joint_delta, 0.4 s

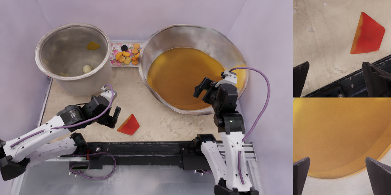R joints 2 33 47 -41 5 20, 226 -302 244, 88 -7 -47, -21 -94 -26, 90. L joints -54 45 42 -52 -15 -24, 137 164 142, 52 -30 -80, -45 -89 4, 90. Camera -172 10 965, 45 -4 -89, -1 -100 4

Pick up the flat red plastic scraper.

L368789538586543476500
